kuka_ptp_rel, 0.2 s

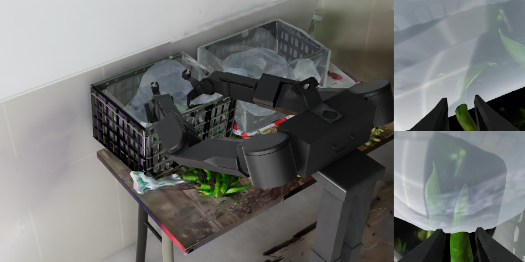R joints -61 3 47 -32 -42 -2 50, 704 -83 170, 53 18 -83, 31 -95 0, 38. L joints 63 -4 -54 29 48 -2 -46, 709 74 173, 54 -22 -81, -38 -93 0, 32. Camera -803 1049 1552, 62 -47 -63, -61 -79 0

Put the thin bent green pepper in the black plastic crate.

R: PTP_REL {A1 -0.12, A2 1.03, A3 -0.34, A4 -3.98, A5 -0.07, A6 -1.45, A7 3.01}
R: GRIP(38.9)
L: PTP_REL {A1 0.24, A2 -1.15, A3 0.54, A4 4.38, A5 0.07, A6 1.83, A7 -3.18}
L: GRIP(33.0)
